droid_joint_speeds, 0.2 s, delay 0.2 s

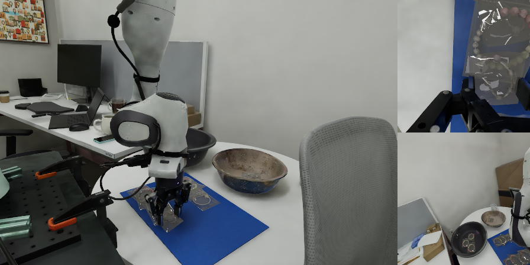R joints -8 49 6 -139 34 189 51, 393 -62 15, 0 0 -100, 100 2 0, 54. Camera 82 -538 447, 62 73 -30, 77 -63 5

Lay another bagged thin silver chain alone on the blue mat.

[0.31, -0.49, -0.40, -0.07, 0.00, -0.49, 0.02, 0.84]
